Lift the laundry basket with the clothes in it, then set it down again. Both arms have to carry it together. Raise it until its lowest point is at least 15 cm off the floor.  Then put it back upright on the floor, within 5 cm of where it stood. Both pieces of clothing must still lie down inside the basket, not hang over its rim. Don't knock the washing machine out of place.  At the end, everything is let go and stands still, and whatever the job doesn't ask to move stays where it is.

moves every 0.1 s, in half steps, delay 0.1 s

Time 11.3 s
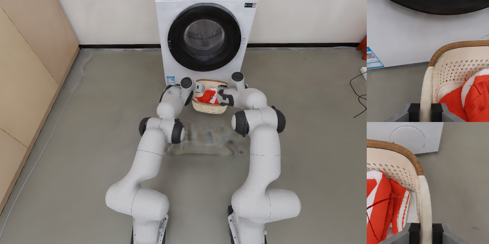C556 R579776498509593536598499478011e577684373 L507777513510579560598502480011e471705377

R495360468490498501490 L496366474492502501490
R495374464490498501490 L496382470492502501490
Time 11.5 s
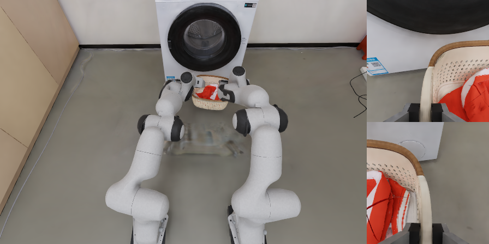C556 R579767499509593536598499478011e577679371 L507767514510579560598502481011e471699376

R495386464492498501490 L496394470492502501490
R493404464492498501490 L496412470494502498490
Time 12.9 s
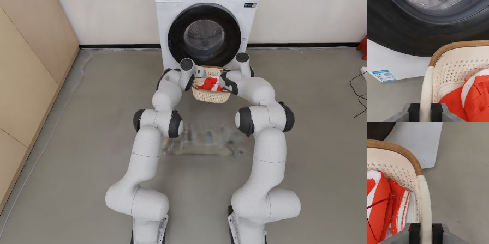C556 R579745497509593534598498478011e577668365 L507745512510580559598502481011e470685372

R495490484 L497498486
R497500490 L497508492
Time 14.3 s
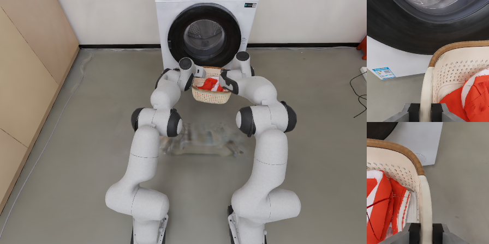C556 R578743494509594532598498479011e577665362 L507744509511581557598501480011e469681371

R500504504 L500502504
R500504504
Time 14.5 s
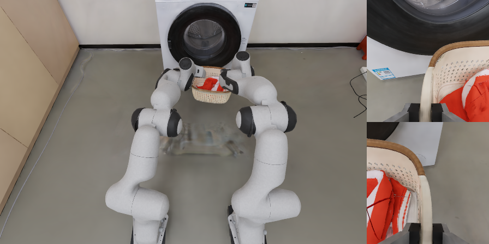C556 R578743494509594533598498479011e577665363 L507744510511581557598501480011e469682371

R500504504
R500504504
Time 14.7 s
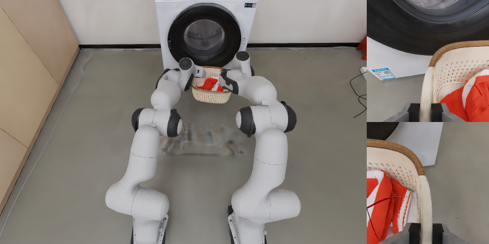C556 R578743494509594533598498479011e577666363 L507745510511581557598501480011e469682371

hold
hold
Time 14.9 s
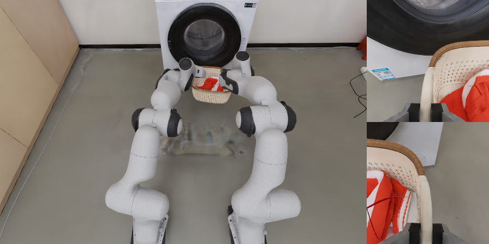C556 R578743494509594533598498479011e577666363 L507745510511581558598501480011e469682372

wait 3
R500510500 L500506498
R500518500 L500514498
R500538500 L500534498
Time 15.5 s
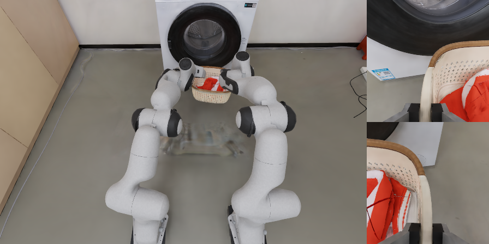C556 R578744494509594533598498479011e577666363 L507745510511581558598501480011e469682372

R500554500 L500552498
R500576500 L500574500
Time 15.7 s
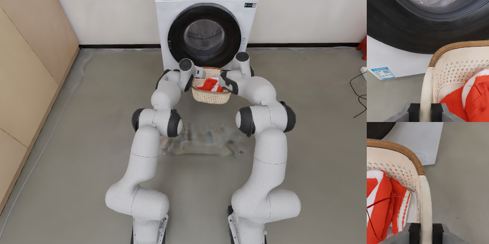C556 R578746494509594532598498480011e577667364 L507747510511581557598501480011e469683372

R500592500 L500590500
R502572500 L502570500
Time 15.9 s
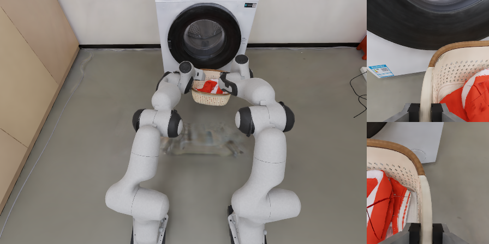C556 R578751494509595531598498480011e577669365 L507752510511581557598501480011e470686373

R502574500 L502572502
R504574500 L504572502
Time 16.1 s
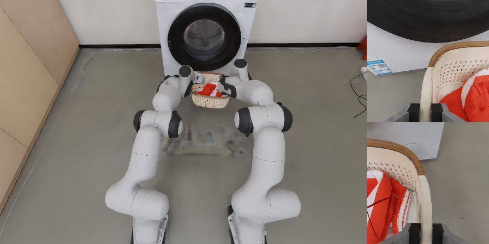C556 R578758494508595531598498480011e577672367 L506759510511582557598501479011e470689374

R504556500 L504556504
R506566500 L506566503
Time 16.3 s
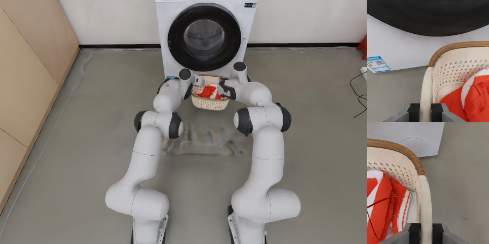C556 R578763494508595531598498480011e577674368 L506764509511582557598501479011e470691375

R506574500 L506576503
R506578500 L506580502
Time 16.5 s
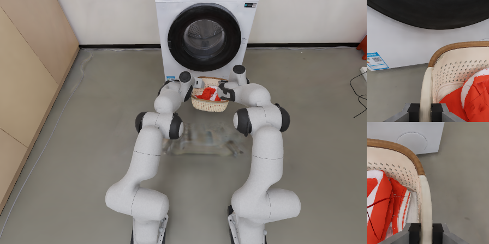C556 R578768494508595531598498480011e577677369 L506769509511582557598501479011e470694375

R504580500 L504582502
R504556502 L504558502
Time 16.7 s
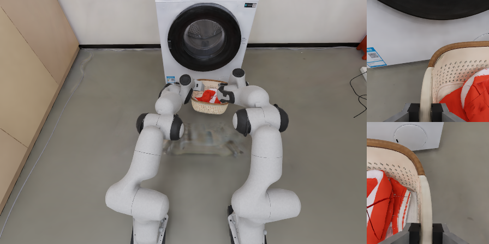C556 R578775493508595531598499480011e577680371 L506775509511582557598501479011e471698376

R504546502 L504550504
R504536504506500498490 L504540504
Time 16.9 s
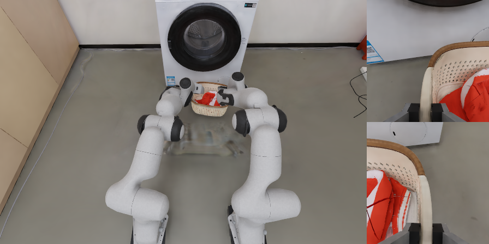C556 R578780493507595531598499480011e577682372 L506781508511582556598501479011e471702377

R502524504506500498490 L504528504
R502524504 L502528504
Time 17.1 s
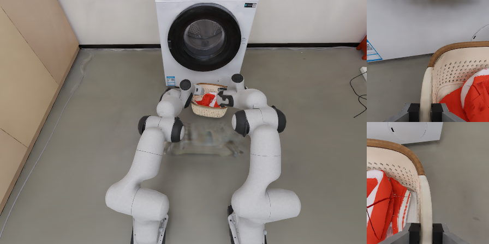C556 R578783493507595531598499480011e577684373 L506784508511582557598501478011e471704377

R502524504 L502528504
R502520504 L504526504
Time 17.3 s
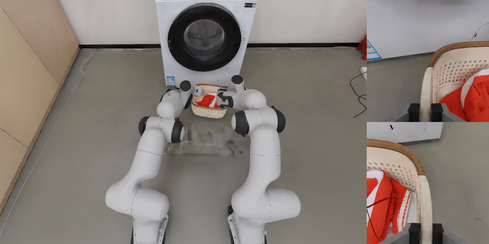C556 R578785493507595531598499480011e577685373 L506785508511582557598501478011e471705377

R504518504 L504524504
R504516504 L504522504
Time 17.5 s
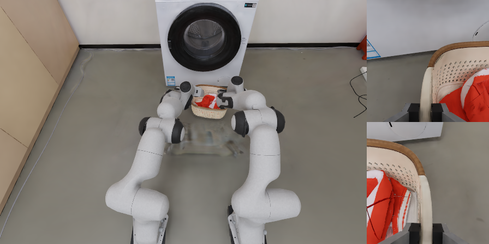C556 R578787492507595531598499480011e577686374 L506787508511582557598501478011e471707377

R504514504 L504520504
R502514504 L502518504
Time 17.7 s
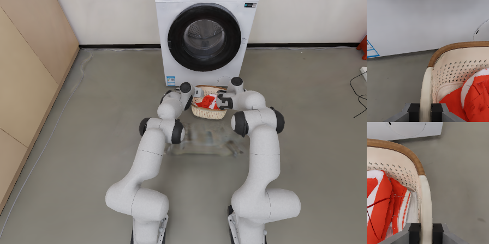C556 R578789492507595531598499480011e577687374 L506789508511582557598501478011e471708377

R502512504 L502518504
R502514502 L502518502
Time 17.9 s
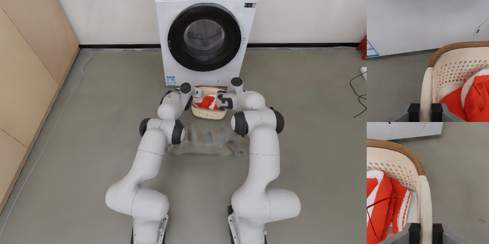C556 R578789493507595531598499480011e577688374 L506790509511581557598502478011e471709377

R502516502 L502520502
R504516502 L504520500
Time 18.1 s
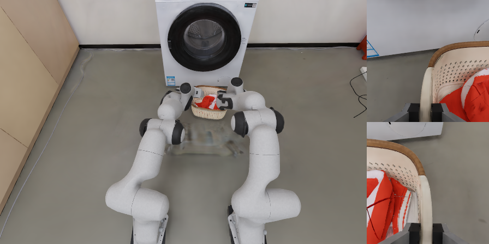C556 R578789493507595532598499480011e577688374 L506790509511581557598502478011e471710377

R504516502 L504518500
R504516500 L504518498
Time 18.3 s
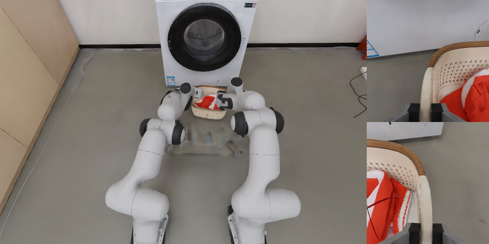C556 R578789493507595532598499480011e577688374 L506790509511581557598502478011e471710377

R504516500 L504518498
R504516500 L504518498
R504516500 L504518498
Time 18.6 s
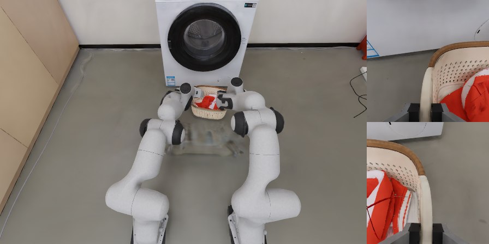C556 R578789493507595532598499480011e577688374 L506790509511581557598502478011e471710377

R504516500 L504518498
R504516500 L504516498
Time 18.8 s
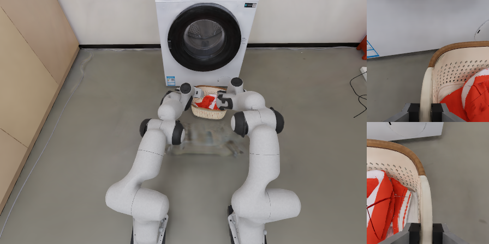C556 R578789493507594532598500480011e577688374 L506790509511581557598502478011e471710377

R504514500502502496540 L504516496500496498540
R504514500502502496540 L504516496500496498540
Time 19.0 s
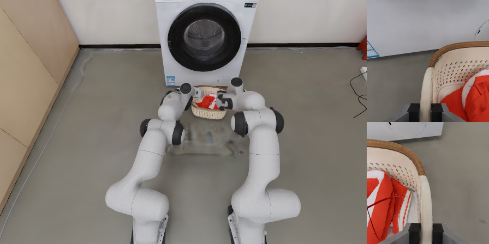C556 R578789493507594532598500480014e577688374 L506790509511581558598502479014e472711377

R504512498502502496540 L503514494500496498540
R502504498502502498540 L500504496500496498539
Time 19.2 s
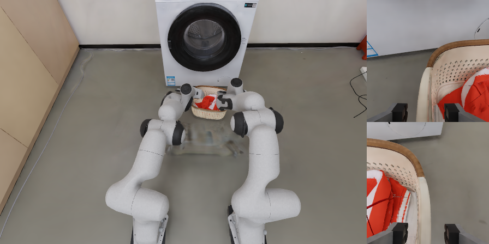C556 R578791493508594532598499480047e577689374 L507792509511581558598502478046e472711377

R498482494502502500522 L493486493500496498523
R497464492500502500512 L491470489498496498511
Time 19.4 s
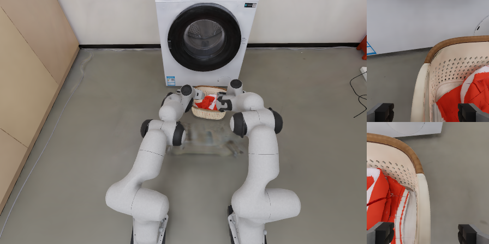C556 R578792493508594533598498480073e576690375 L508793508511581558598502478072e472712377

R497442482 L488452473
R496422472 L484436457
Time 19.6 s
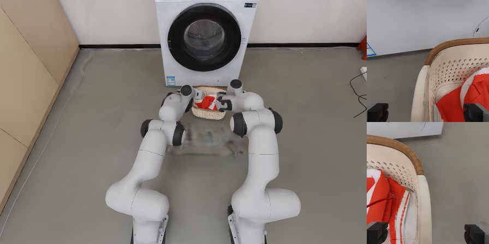C556 R578792493508594534598498480078e576690375 L508792508512580559598502478078e472711377

R493402460 L479420442494496500500
R492388447 L476408428494496500500
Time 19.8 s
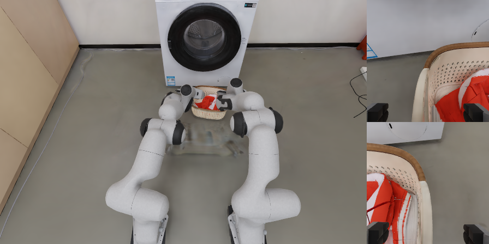C556 R578788494508593535598499480077e576688374 L508789508512579560598501478078e472707377

R493388438494502500500 L475406420492496503500
R494392432492502499500 L475412414490496503500
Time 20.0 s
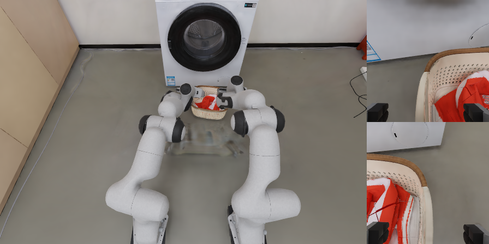C556 R577781494508593536598499481077e576683372 L507783506512579560598502478078e472700376

R496410432492504499500 L475426416490496501500
R497426434490504499500 L478438422490496501500
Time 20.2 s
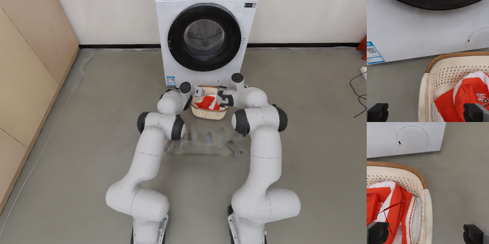C556 R577774492508593537598499481077e576677370 L507777503512579560598502478078e472692374

R497444440490504499500 L478454432492496501500
R497458444490504499500 L481466439492496501500
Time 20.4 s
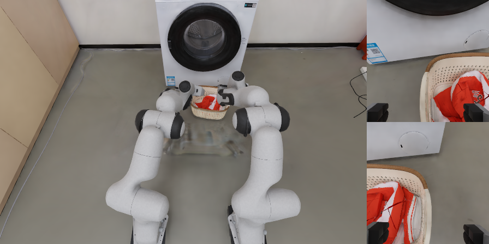C556 R576770490508593537598499481077e576673368 L506773500512579560598502478078e472687373

R500470452490504499500 L484476451494496500500
R500478456490502501500 L487484459494496500500
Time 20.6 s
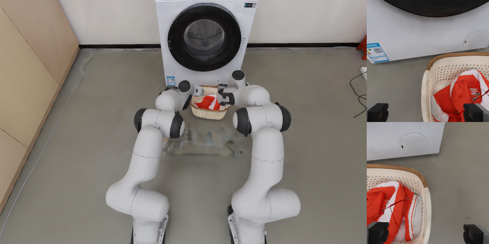C556 R576768489508593537598499480077e575671366 L505772498512580559598502478078e472683371

R501480460490502501500 L487488465494496500500
R501482464492502501500 L489488469494496500500
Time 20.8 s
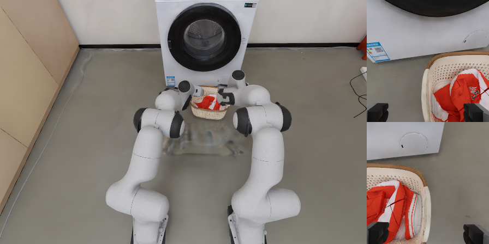C556 R576768488508593536598499480077e575671366 L505771497511580559598502479078e472682371

R501480464492502501500 L490488471
R501480466492502501500 L490486473
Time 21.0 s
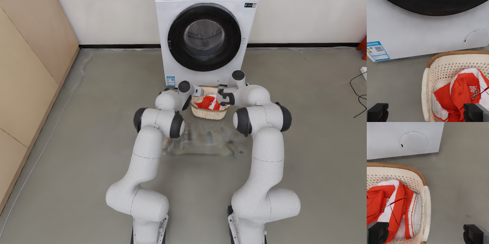C556 R576768488508593536598499480077e575670366 L505771496511580559598502479078e472682371

R500480470492502501500 L490488475
R500482476 L492496477
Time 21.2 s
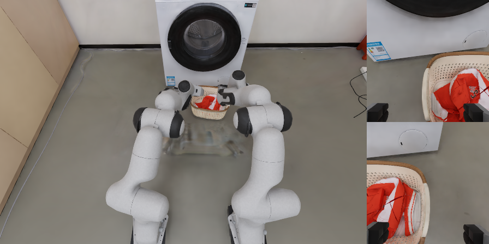C556 R576767486508594534598498480077e575669365 L505770496511580559598502480078e472680370

R499488486 L494506478
R498498494 L497512484
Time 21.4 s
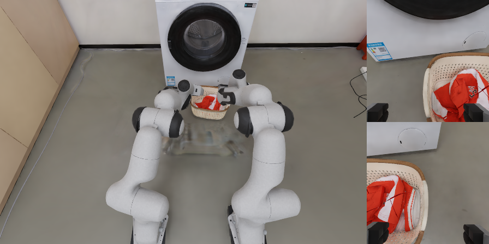C556 R577765484509594533598498480077e575667364 L504768494511580559598502480078e471678369

R496504500 L499512492
R496508504 L500508500
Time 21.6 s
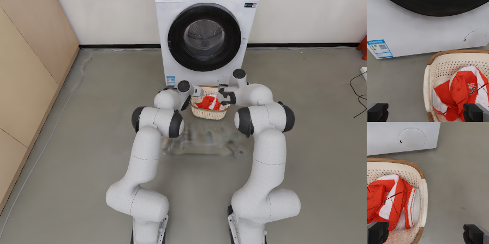C556 R576764483509594532598498479077e575666363 L504769493510581557598502480078e471677369

R498506506 L500504506
R501504508 L501500508
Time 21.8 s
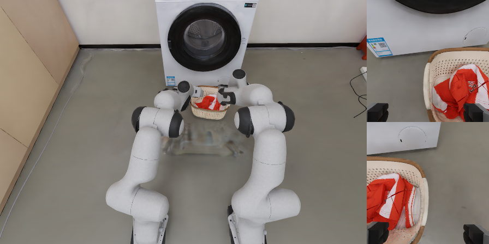C556 R576765483508594532598498479077e575666363 L504770492510582557598502480078e471677369

R503504508 L501500508
R503504508 L503500508
R501504508 L503500508
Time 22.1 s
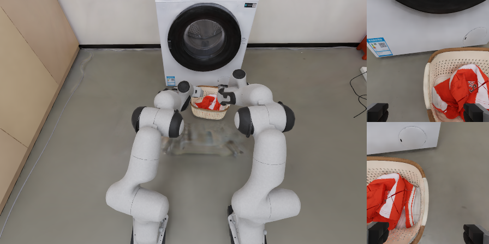C556 R576765483508594532598498479077e575666363 L504770492510582557598502480078e471677369

R501504508 L503500508
R499504508 L500502506
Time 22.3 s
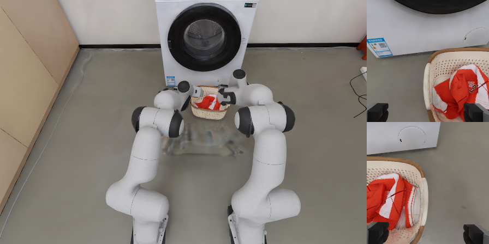C556 R576765483508594532598498479077e576666363 L504769492510581557598502480078e471677369

R499504508 L500504506
R501502508 L500504504
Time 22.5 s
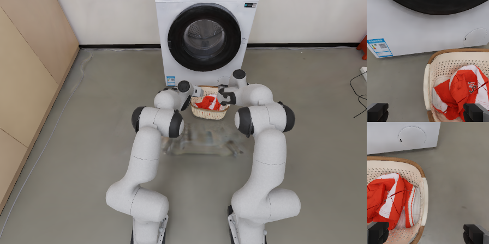C556 R576765483508594532598498479077e576666363 L504769492510581557598502480078e471677369

R501502508 L500506504
R500500506 L500506502
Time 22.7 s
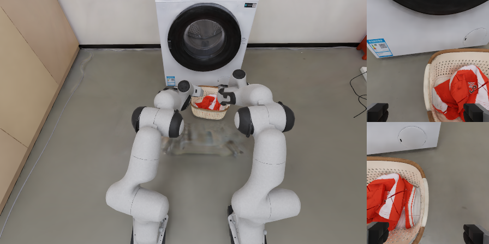C556 R576765483508594532598498479077e576666363 L504769493510582557598502480078e471677369

L500504502
hold
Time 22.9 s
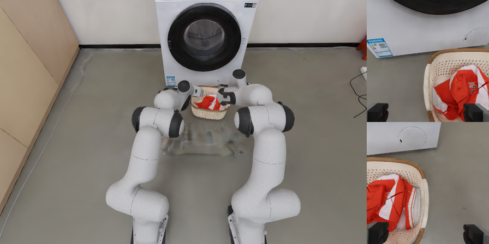C556 R576765484508594532598498479077e576667363 L504769493510582557598502480078e471677369

hold
hold
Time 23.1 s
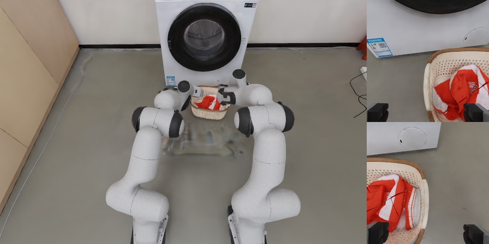C556 R576765484508594532598498479077e576667363 L504770493510582557598502480078e471678369

hold
hold
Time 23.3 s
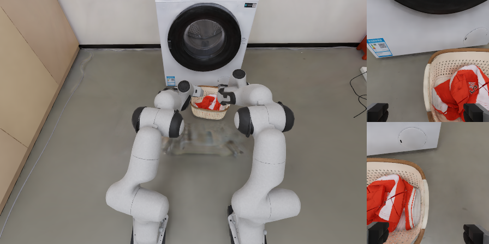C556 R576765484508594532598498479077e576667363 L504770493510581557598502480078e471678369

hold
hold
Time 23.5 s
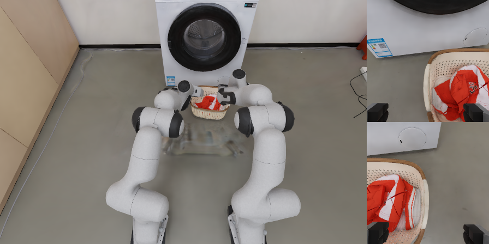C556 R576765484508594532598498479077e576667363 L504770493510581557598502480078e471678369

hold
hold
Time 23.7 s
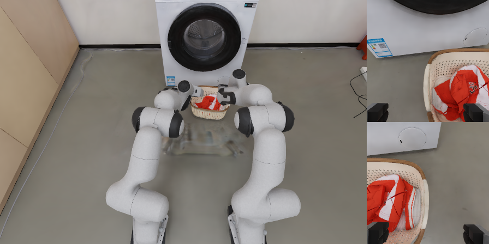C556 R576765484508594532598498479077e576667363 L504770493510581557598502480078e471678369

hold
hold
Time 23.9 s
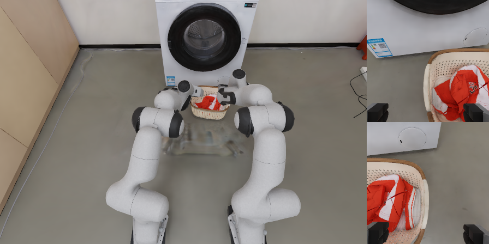C556 R576765484508594532598498479077e576667363 L504770493510581557598502480078e471678369

hold
hold
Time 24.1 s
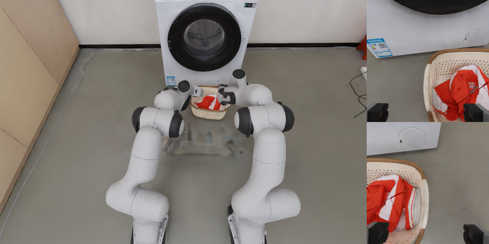C556 R576765484508594532598498479077e576667363 L504770493510581557598502480078e471678369

hold
hold
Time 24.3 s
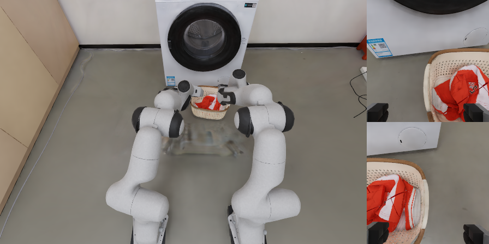C556 R576765484508594532598498479077e576667363 L504770493510581557598502480078e471678369

done
